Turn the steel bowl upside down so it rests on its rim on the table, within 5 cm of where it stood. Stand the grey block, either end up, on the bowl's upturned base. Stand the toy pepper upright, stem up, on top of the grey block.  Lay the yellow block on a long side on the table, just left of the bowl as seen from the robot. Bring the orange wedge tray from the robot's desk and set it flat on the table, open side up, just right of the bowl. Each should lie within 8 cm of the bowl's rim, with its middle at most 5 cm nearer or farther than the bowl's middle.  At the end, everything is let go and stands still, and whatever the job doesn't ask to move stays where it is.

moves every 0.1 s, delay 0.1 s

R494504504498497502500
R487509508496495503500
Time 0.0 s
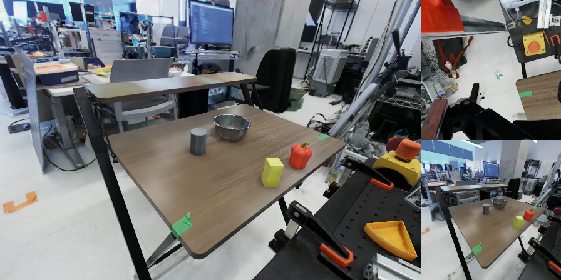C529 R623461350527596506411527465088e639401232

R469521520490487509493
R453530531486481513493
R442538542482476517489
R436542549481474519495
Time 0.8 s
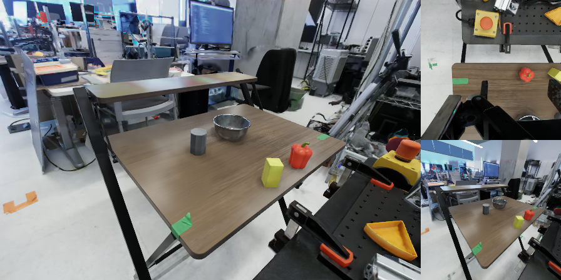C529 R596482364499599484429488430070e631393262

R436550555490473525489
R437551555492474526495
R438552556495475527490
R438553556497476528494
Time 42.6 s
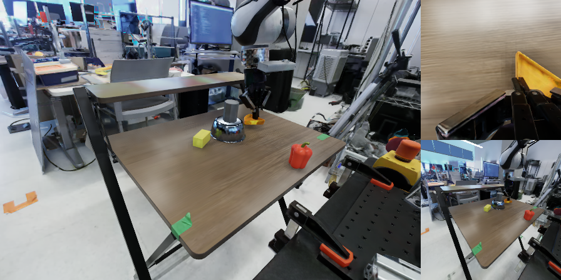C529 R545568418515597481420500441002e583453332

hold
hold
hold
hold
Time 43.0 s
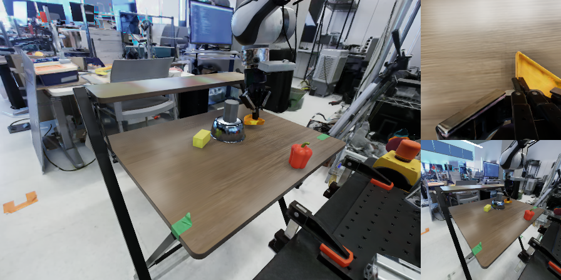C529 R545568418515597480420500440002e583453332

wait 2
R500501501
R500503501
R500506501
R500510502
R500510502
R500509503
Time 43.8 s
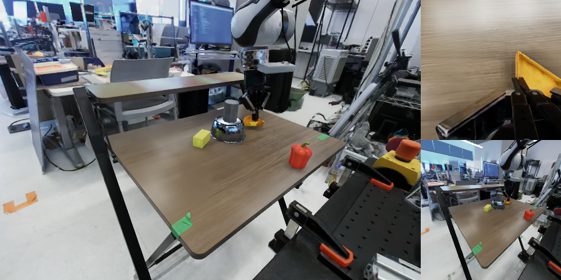C529 R545570418515597480420500440002e583454333

R500506503501500500524
R500503503501500500524
R500501503501500500522
R500500503501500500513
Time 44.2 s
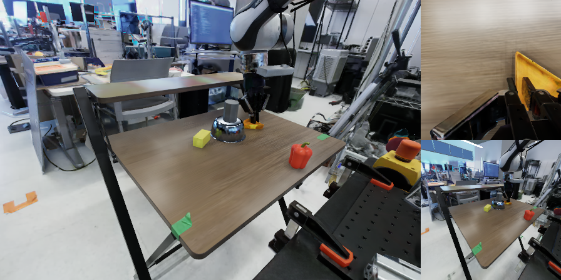C529 R545571418515597480420500440023e583456333

R501494502
R501489501
R504476491502503500506
R507464480503507501506
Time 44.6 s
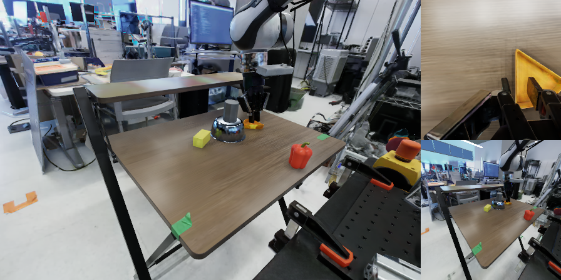C529 R544570418515597480420500440027e583455333

R513457459505513501518
R513463457505513501514
R518464437506517500511
R524467420508521500517
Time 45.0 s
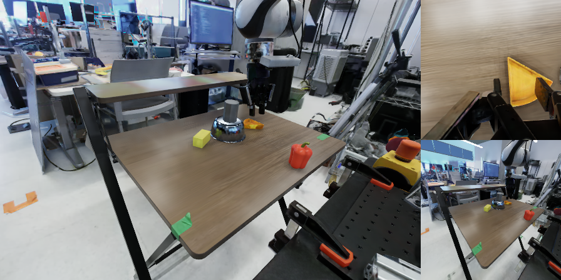C529 R545561413511598483415500447047e585440327

R530469405510525501515
R535470391510527502525
R543477376507528502517
R551491367504527501513
